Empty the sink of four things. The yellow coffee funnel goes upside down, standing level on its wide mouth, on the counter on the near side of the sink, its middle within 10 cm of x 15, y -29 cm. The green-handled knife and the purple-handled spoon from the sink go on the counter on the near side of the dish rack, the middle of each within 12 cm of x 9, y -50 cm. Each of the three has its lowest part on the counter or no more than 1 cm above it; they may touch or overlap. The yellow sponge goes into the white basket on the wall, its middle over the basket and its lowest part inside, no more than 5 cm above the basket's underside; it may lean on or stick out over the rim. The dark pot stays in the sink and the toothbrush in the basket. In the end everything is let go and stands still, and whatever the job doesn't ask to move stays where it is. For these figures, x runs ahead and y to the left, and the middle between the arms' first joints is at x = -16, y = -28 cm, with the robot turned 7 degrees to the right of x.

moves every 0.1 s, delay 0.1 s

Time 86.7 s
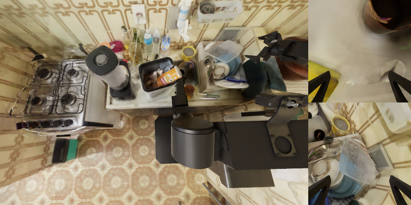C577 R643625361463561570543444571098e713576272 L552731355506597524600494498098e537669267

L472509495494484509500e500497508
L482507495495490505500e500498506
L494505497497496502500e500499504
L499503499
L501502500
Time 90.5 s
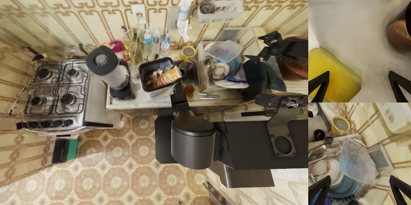C577 R643625361463561570543444571098e713576272 L545737364497591541600505495098e537667271

L500493495
L499485496
L499479497502498501500
L502482502503498500500e496503492
L505485506504499499500e495501498
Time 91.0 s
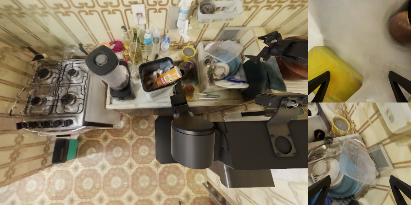C577 R643625361463561570543444571098e713576272 L544735361497593537600505496098e537668268

L501489508503502502500
L491491506503499502500
L491492506503499502500
L491492506503499502500
L493494504
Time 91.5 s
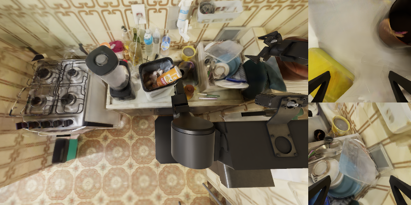C577 R643625361463561570543444571098e713576272 L547733362498592539600504496098e537669268

L497497502
hold
hold
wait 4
L497499499499497500500e500500501
L490500497496489500500e500499503
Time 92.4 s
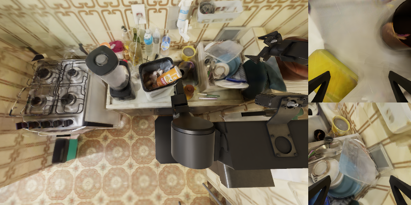C577 R643625361463561570543444571098e713576272 L545732362496592540600505497098e536669268

L484500493493480499500e500498506
L483500489491475497500e501497509
L487499489490475496500e501496511
L493499490491479496500e501495511
L500500493493487497500e501496509
